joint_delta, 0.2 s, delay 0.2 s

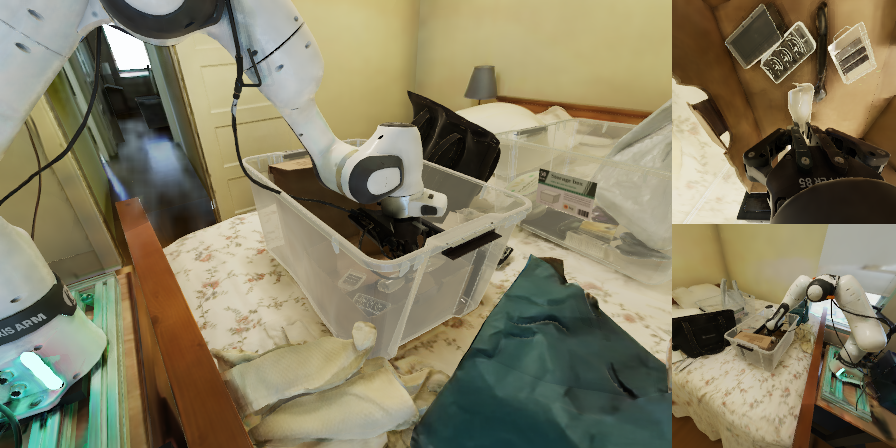R joints -3 48 -5 -101 -5 152 7, 664 -99 51, 7 -11 -99, 14 98 -10, 13. Camera 225 -540 542, 43 75 -50, 86 -51 -3

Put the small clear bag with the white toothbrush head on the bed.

R509378497443494441502487
